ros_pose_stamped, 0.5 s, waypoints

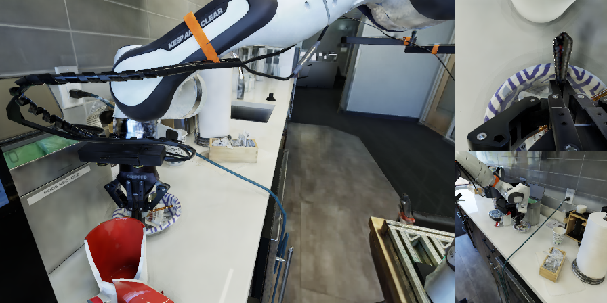R 667 146 40, -8 24 -97, 96 29 0, 9. Camera 370 468 387, 28 -87 -40, -94 -33 5
pose: {position: {x: 0.6668, y: 0.1459, z: 0.0400}, orientation: {x: -0.590, y: -0.797, z: -0.073, w: 0.102}}
gripper: {position: 0.0089}

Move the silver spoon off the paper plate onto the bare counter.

pose: {position: {x: 0.6643, y: 0.1453, z: 0.0443}, orientation: {x: -0.590, y: -0.797, z: -0.076, w: 0.105}}
gripper: {position: 0.0000}
